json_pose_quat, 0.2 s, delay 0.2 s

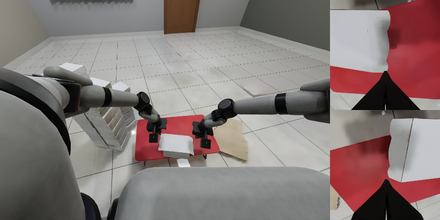R 411 -121 93, 3 19 -98, 11 97 19, 0. L 434 82 97, -1 -18 -98, 10 98 -18, 0. Base. Camera 63 60 660, 70 -1 -71, -1 -100 0
{"right": {"position": [0.411, -0.121, 0.093], "rotation": [0.008, 0.058, 0.994, 0.096], "gripper": 0.000}, "left": {"position": [0.434, 0.082, 0.097], "rotation": [0.002, -0.049, -0.995, 0.092], "gripper": 0.000}, "base": [0.000, 0.000, 0.000]}

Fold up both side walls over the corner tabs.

{"right": {"position": [0.410, -0.121, 0.092]}, "left": {"position": [0.435, 0.085, 0.094], "rotation": [0.003, -0.047, -0.995, 0.093]}, "base": [0.000, 0.000, 0.001]}
